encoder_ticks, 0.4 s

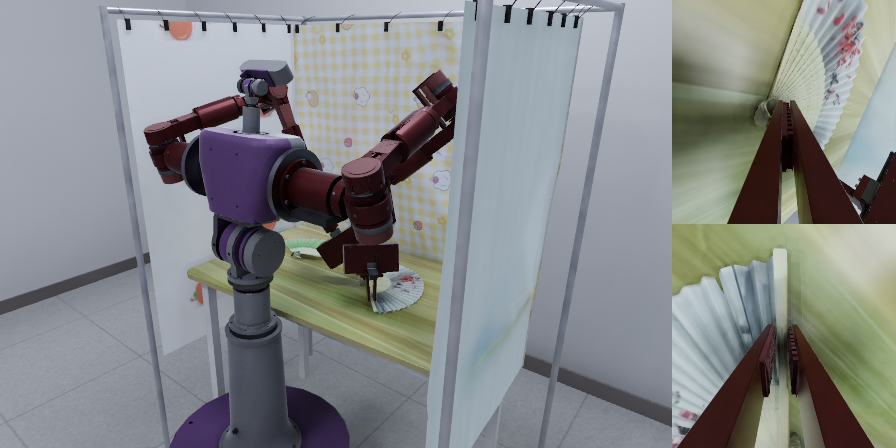R joints 24 91 -38 -110 -69 -58 49, 278 -192 25, -17 -18 -97, -71 71 -1, 10. L joints 159 -106 -113 -93 42 16 99, 367 -99 34, 21 -57 -79, 28 -74 61, 0. Camera -810 -966 741, 72 60 -34, 64 -77 0
2322,3087,1618,796,1262,1391,2608,10,3859,840,762,987,2525,2233,3174,0

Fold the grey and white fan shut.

2320,3087,1618,796,1264,1394,2609,5,3837,847,746,975,2525,2205,3171,0
